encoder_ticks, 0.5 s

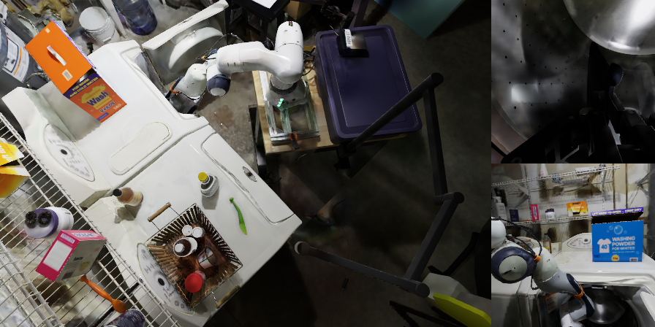R joints -9 100 3 -58 119 146 9, 660 -12 -410, 64 43 -64, 67 -71 20, 8. Camera 272 660 1192, -4 -25 -97, -99 14 0
1943,3188,2080,1390,3402,3706,2147,8

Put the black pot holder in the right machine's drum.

1941,3190,2082,1392,3404,3699,2147,0
